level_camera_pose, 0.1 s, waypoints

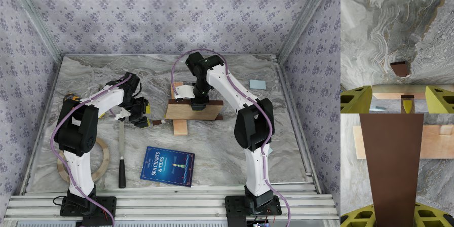R 102 844 518, -13 99 -1, -5 0 100, 22. L -97 919 499, 47 88 0, 0 0 100, 51. Camera 971, 0 87 49, 100 0 0
R526711380487599499495500600022 L476730375547588500500500600051

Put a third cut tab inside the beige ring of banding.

R526711380488599499495500600000 L478733375547588499500501600045
